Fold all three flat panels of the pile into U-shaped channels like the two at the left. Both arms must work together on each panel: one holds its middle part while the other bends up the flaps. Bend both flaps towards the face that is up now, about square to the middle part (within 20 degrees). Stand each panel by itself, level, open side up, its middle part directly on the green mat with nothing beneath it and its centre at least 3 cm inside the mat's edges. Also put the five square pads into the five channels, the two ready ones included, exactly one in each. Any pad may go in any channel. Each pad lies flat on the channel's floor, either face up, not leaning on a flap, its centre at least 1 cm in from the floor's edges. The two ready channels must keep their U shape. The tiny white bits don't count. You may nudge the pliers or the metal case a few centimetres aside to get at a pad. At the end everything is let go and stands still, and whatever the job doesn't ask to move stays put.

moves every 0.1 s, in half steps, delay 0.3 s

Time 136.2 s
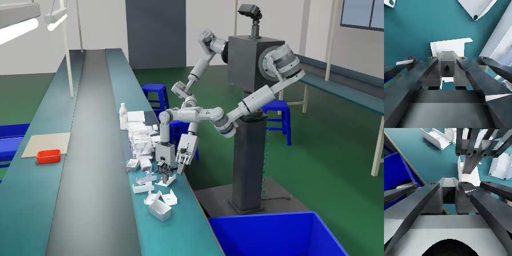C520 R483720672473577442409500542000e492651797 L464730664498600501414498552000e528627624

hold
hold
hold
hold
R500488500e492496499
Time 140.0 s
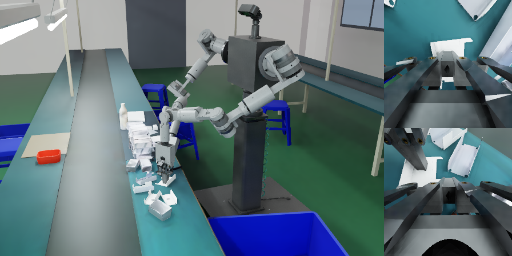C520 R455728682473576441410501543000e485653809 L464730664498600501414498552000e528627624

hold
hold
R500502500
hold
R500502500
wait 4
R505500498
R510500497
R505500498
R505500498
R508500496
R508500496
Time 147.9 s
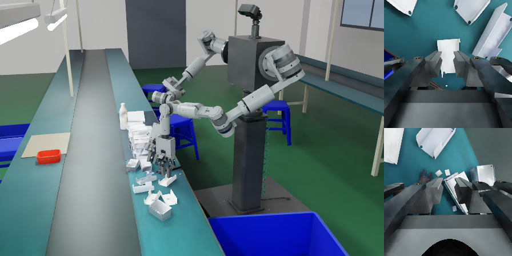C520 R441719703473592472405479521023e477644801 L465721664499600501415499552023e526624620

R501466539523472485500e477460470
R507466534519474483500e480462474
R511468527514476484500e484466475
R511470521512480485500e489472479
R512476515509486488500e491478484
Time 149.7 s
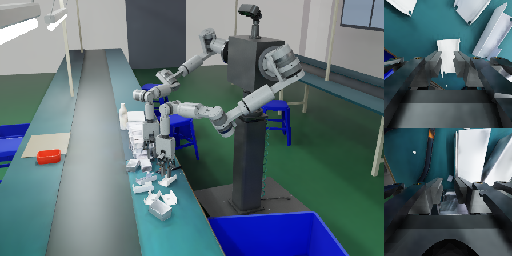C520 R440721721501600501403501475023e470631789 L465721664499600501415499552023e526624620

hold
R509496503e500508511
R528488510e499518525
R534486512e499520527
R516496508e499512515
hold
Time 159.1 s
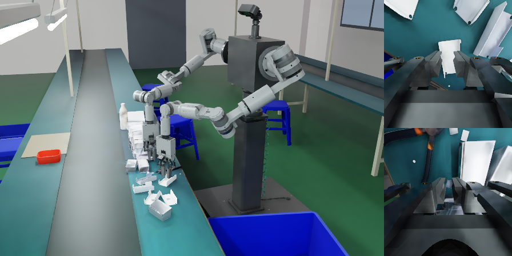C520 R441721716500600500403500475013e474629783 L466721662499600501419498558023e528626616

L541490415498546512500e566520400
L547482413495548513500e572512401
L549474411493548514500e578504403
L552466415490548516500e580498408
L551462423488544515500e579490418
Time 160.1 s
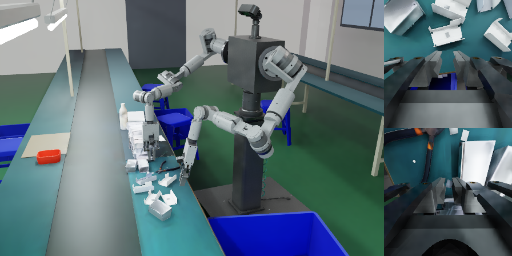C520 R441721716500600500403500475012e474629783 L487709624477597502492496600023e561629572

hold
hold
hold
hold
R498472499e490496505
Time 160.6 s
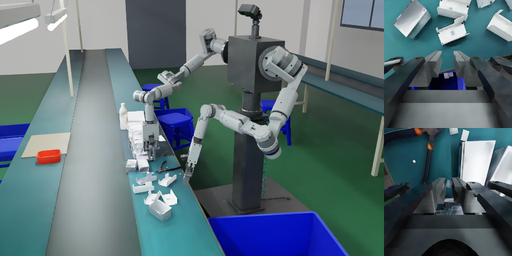C520 R441721716500600500403500475012e474629783 L491705620474597501501499600023e567627566

R498424499e473484509
R500418500e473482511
R499462502e487492506
R499494502
hold
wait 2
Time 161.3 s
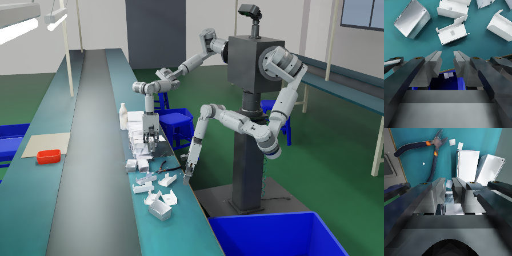C520 R441708716500600500403500475012e470627785 L491705620474597501501499600023e567627566

R508506490497496497500e501502503
R525520466488492493500e504510506
R549536435475488487500e511522510
R571546411466484481500e517528512
R581544395458488481500e522534516
R581532389454492481500e524538522
R571522392452498480500e527538520
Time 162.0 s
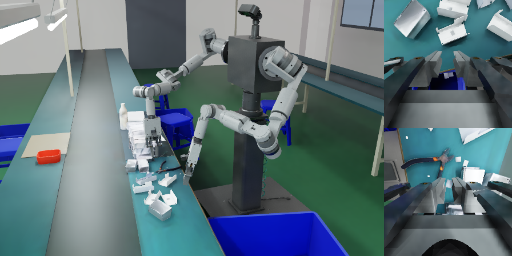C520 R448713706508599487406503467012e472630786 L491705620474597501501499600023e567627566

R556510399453504483500e527536520
R534504417460510488500e525532520
R515502435467514490500e522526516
R505502457477512494500e517520512
R500500500500500500500
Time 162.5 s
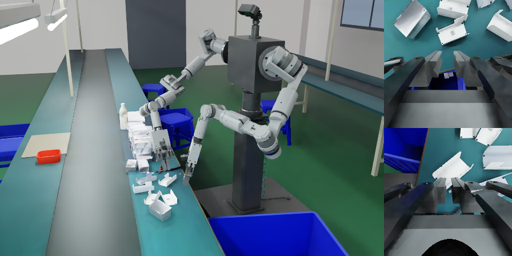C520 R466720677523582447407502463009e478639791 L491705620474597501501499600023e567627566

R500500500500500500500
R498498489494502500500
hold
hold
hold
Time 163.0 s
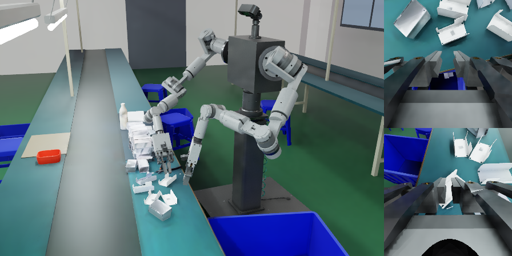C520 R467719670523573436405501467009e480642793 L491705620474597501501499600023e567627566

hold
R500490500e499502502
R500470500e498502506
R500468500e498502506
R497486501e499500502
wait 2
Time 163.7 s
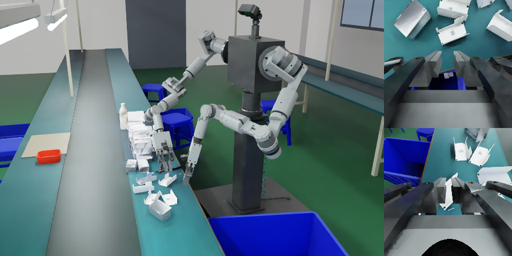C520 R468716669523573435406501467009e481642794 L491705620474597501501499600023e567627566

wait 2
R501500503e499500502
R500500506503502499500e500502506
R500502513504504499500e498504510
R499506521506506500500e498510518
R498510529509508499500e498510523
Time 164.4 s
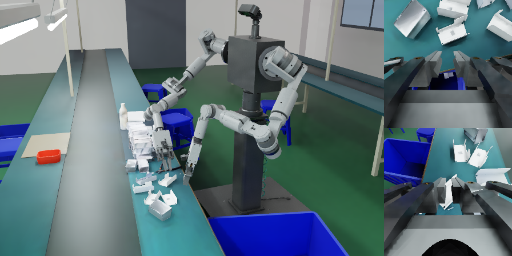C520 R468714670523573436405501468009e480643795 L491705620474597501501499600023e567627566

R498510535511510500500e497512526
R498510542511512500500e497514533
R496512547513514500500e497516537
R494512551515518501500e496516539
R495512556512520502500e497516544
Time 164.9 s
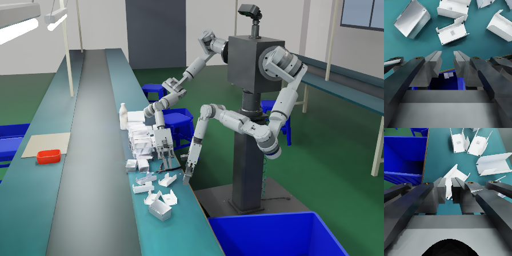C520 R467716677519577440403505476009e480645800 L491705620474597501501499600023e567627566

R495510560511520504500e497518548
R494510564511522504500e500516547
R492506563511524504500e499514549
R493504566509526505500e499514549
R494500564506526506500e502514552
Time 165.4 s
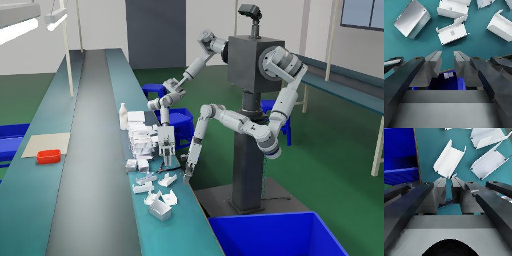C520 R466718691507584447400506496009e479649811 L491705620474597501501499600023e567627566

R496498563504526506500e503512550
R497494561502528507500e501510549
R498490559500528506500e503508550
R499486555498526506500e504506546
R501482549496524505500e503506544
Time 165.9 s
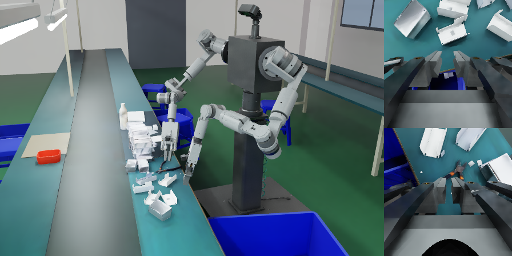C520 R464718708490587452403502524009e479653824 L491705620474597501501499600023e567627566

R503482546494522504500e504504542
R505482540492520504500e503502539
R506484536492518504500e505502534
R504484531495516502500e505502527
R504486523495512502500e503500520
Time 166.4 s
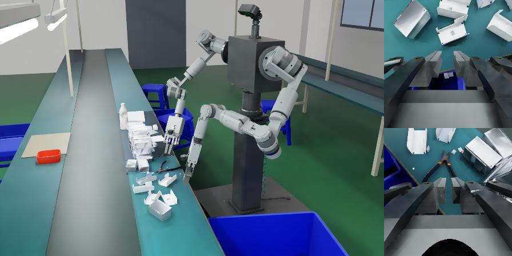C520 R464713721475585453412500547009e480654835 L491705620474597501501499600023e567627566

R505490517496508501500e502500518
R504496512e500500511
R502500505e501500504
hold
hold
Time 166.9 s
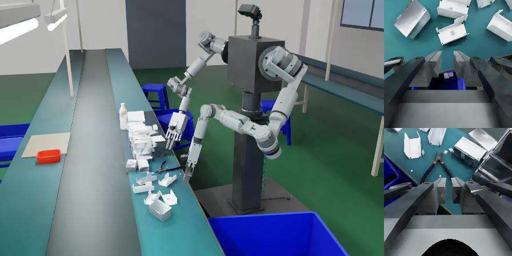C520 R465710728468582453418501557009e481655841 L491705620474597501501499600023e567628567

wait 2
L497504503e496502505
L489512513499504497500e484508515
L477522528498510495500e468512531
L465528543498516493500e452514544
L458532557499520491500e441514557
L451534571500522489500e432512571
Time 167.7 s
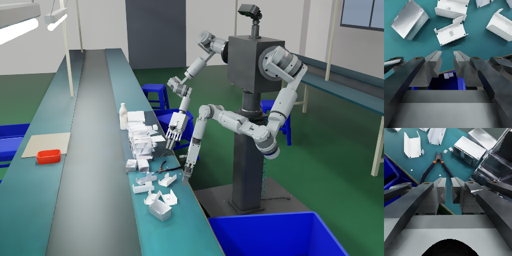C520 R465710728468582453418501557009e481655842 L489707622475597501503500600023e564629570

L448532585500528489500e425508583
L447526594500530489500e422502593
L449520601498532489500e420494603
L449512605498534489500e422484610
L454502604499534491500e429476613
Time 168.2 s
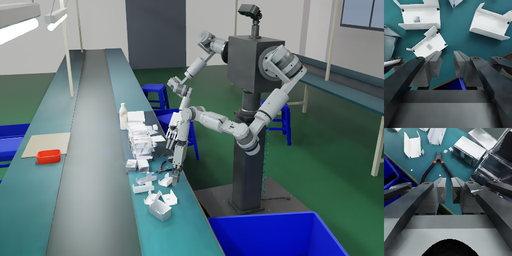C520 R465710728468582453418501557009e481655842 L477716639485599504526500597023e547631588

L459494602498534493500e439468610
L465488596496532494500e445464610
L470482589496530494500e456460605
L477478577497528497500e467460597
L481476565496522499500e478466579
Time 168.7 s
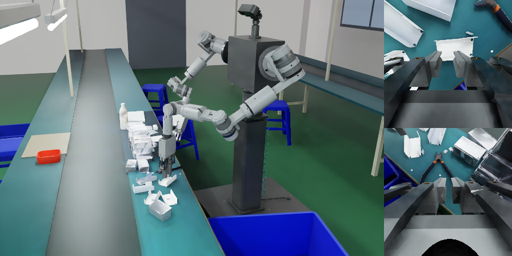C520 R465710728468582453418501557009e481655842 L465719666496600504556499583023e529626616

L486480550496518499500e483468570
L491484537498514499500e490476550
L494490521500508500500e495486530
L497496509e498494512
hold
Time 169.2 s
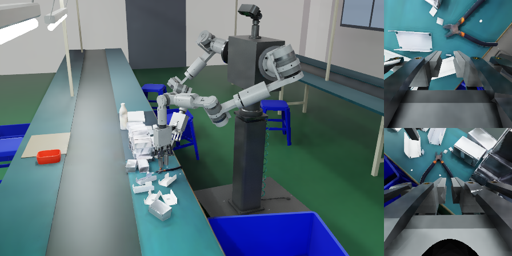C520 R465710728468582453418501557009e481655842 L461714683500600501573500568023e521617638

hold
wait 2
L504522501499500497500e503500516
L509566505e508502543
L503588503e514506556
L495566496501498503500e512504549
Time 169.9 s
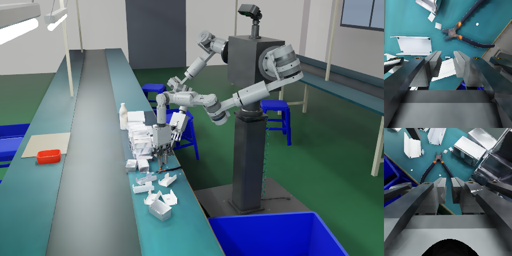C520 R465710728468582453418501557009e481655842 L460714685500600501575500566023e521616642

L496524501e506502519
L500504500e500496511
Le500496511
Le500496513
Le500494513
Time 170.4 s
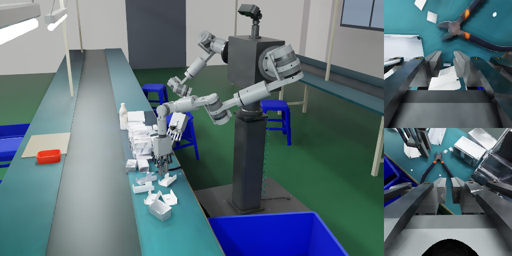C520 R465710728468582453418501557009e481655842 L460728685500600501575500567023e523617650

Le500494513
Le500494513
Le500494513
L501502498e501496509
L501502496e499498504
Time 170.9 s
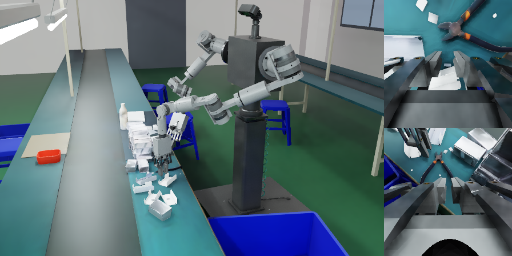C520 R465710728468582453418501557009e481655842 L460728685499600501575500567023e523617649

L503502499e497496501
L503504497e498496499
L503502497
L501502496
L502504494
L504502495
L503502497
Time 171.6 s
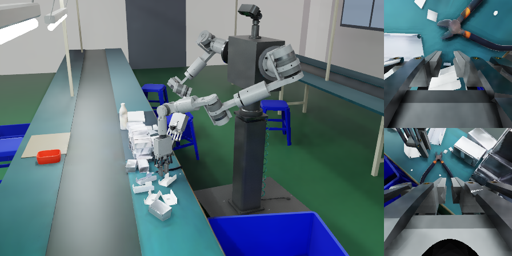C520 R465710728468582453418501557009e481655842 L460728684499600501575500567023e523617647

L501502496e494492498
L504502495e494492494
L502502494
L502502494e499498497
L503502497
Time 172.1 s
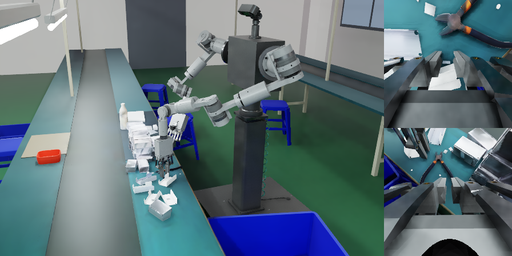C520 R465710728468582453418501557009e481655842 L462729684500600501575500567023e522618645

L503500497
L503500497
L502502494e497496497
L502502494
L503500497
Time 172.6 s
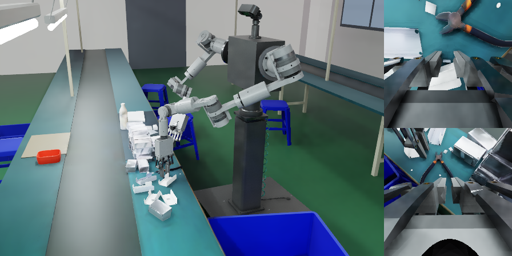C520 R465710728468582453418501557009e481655842 L462729683499600501574500567023e522617643

L503500497
hold
L501500496
L503500497
L504500495
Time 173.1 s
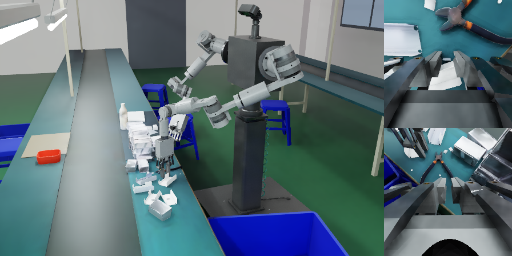C520 R465710728468582453418501557009e481655842 L463729682499600501574500567023e522617640

L504500495e495492496
L501502496e496490501
hold
hold
hold
